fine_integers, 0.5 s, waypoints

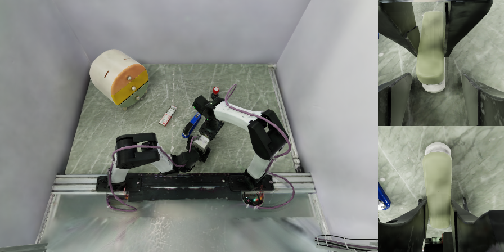R 216 -108 45, 8 -8 -99, -60 -80 2, 28. L 185 -89 21, 77 -58 -28, -60 -80 -2, 64. Camera -185 -7 936, 46 -1 -89, -1 -100 1
21612,-10808,4468,29261,-9802,1570,2798,18497,-8925,2059,21291,-7309,16105,6434

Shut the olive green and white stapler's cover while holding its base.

20747,-10431,3833,29539,-9717,1286,2190,18505,-8893,2116,21267,-7303,16136,6499
